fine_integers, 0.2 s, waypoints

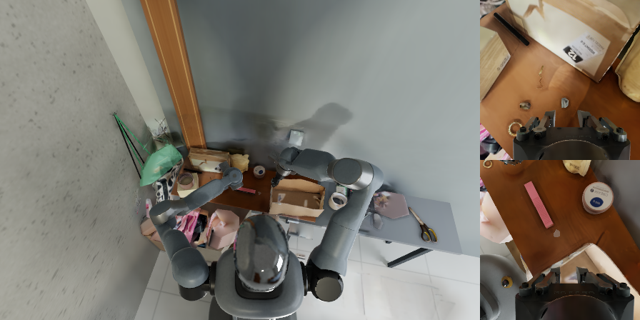R 505 -116 161, 8 13 -99, 76 -65 -2, 24. L 577 162 48, 37 21 -90, 50 -87 0, 35. Camera -138 37 1373, 55 2 -83, 1 -100 -2
50526,-11648,16141,-27711,-12795,-1962,2397,57659,16177,4836,-28610,-7604,-6435,3490

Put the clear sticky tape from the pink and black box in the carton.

52465,-4631,12141,-30006,-8429,-1365,2400,57691,16247,4802,-28615,-7600,-6450,3546
